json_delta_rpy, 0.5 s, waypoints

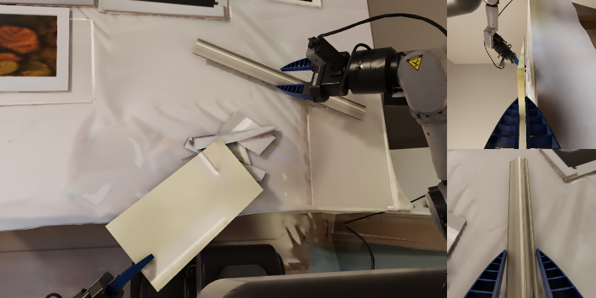R 466 -94 31, 24 65 -72, 94 -35 -1, 44. L 78 221 29, 62 -79 0, -1 -1 -100, 7. Camera 146 192 703, 21 -19 -96, -4 -98 18

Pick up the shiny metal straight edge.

{"right": {"position": {"x": -13.8, "y": 101.7, "z": -4.4}, "rotation": {"roll": 0.0, "pitch": -0.7, "yaw": 17.8}, "grip": 0.00}, "left": {"position": {"x": -36.7, "y": -45.9, "z": -5.7}, "rotation": {"roll": 0.0, "pitch": -0.9, "yaw": -33.6}, "grip": 0.00}}
